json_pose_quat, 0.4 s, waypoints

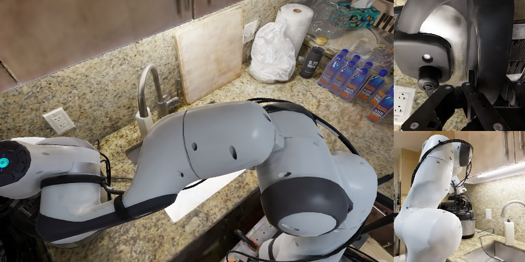R 573 443 286, 46 12 -88, -28 96 -1, 28. Camera 102 296 889, 44 -40 -80, -67 -74 0
{"arm": {"position": [0.573, 0.443, 0.286], "rotation": [0.243, -0.138, 0.960, 0.030], "gripper": 0.028}}

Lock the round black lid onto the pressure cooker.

{"arm": {"position": [0.584, 0.446, 0.280], "rotation": [0.249, -0.135, 0.958, 0.036], "gripper": 0.001}}
